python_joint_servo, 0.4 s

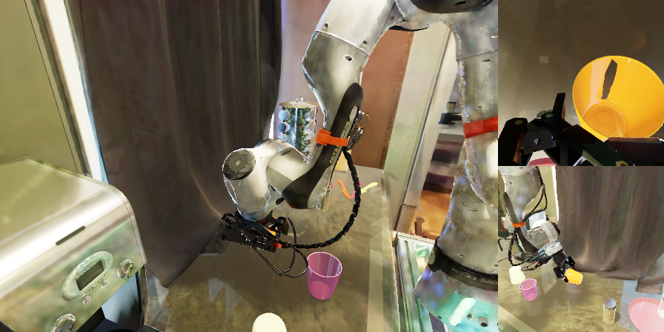R joints -7 16 15 -139 -59 137 143, 456 -22 31, 3 -52 -85, 100 8 -1, 88. Camera 235 544 502, 40 -83 -38, -90 -43 -1
arm.servo_j([-0.123, 0.282, 0.262, -2.428, -1.022, 2.386, 2.497])
arm.gripper.move(0.088)

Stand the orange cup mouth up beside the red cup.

arm.servo_j([-0.126, 0.267, 0.263, -2.439, -1.020, 2.387, 2.495])
arm.gripper.move(0.089)
